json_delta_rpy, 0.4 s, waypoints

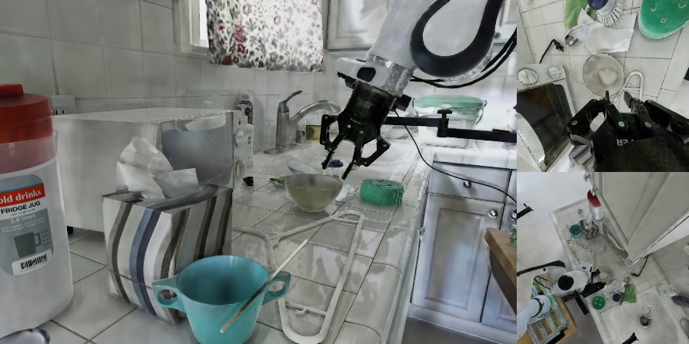R 458 -73 103, 37 -4 -93, -92 14 -37, 36. Camera 405 610 257, 29 -93 -24, -95 -31 2

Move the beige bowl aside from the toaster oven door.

{"arm": {"position": {"x": -7.2, "y": -27.7, "z": 5.5}, "rotation": {"roll": -0.6, "pitch": 0.8, "yaw": -4.8}, "grip": 0.44}}
